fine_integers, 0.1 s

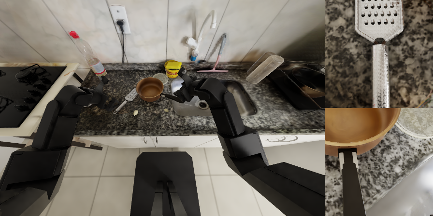R 543 -68 156, 58 48 -66, 75 -64 20, 68. L 511 300 109, 48 -26 -84, -52 -85 -4, 99. Base. Camera 219 24 520, 50 0 -87, -1 -100 0
54325,-6840,15578,-24092,-12410,-12067,6799,51087,29999,10931,27923,-8062,8336,9910,0,0,0

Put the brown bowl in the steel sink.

54324,-2688,14521,-22746,-15656,-10106,5404,50751,30348,10139,27819,-8321,7559,9910,-2,16,1
